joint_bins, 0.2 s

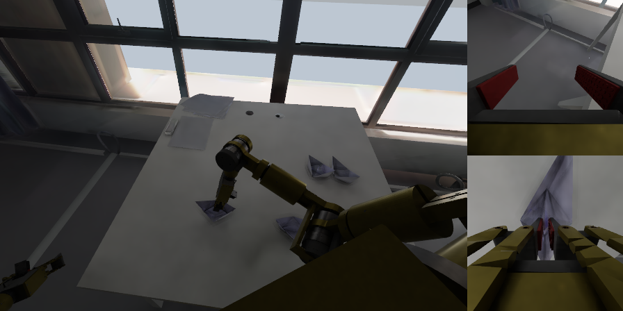R joints -67 104 -121 77 9 -91 -26, 514 -164 69, 10 23 -97, -87 49 2, 9. L joints -78 -89 105 -106 18 49 -21, 554 433 67, 73 2 -68, 1 -100 -1, 83. Torso joints 295. Base. Head -24 46. Camera 56 -27 845, 64 -29 -71, -41 -91 0

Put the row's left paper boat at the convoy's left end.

133 127 113 114 140 141 127 31 128 128 128 128 128 128 128 255 128 128 128 128 128 128
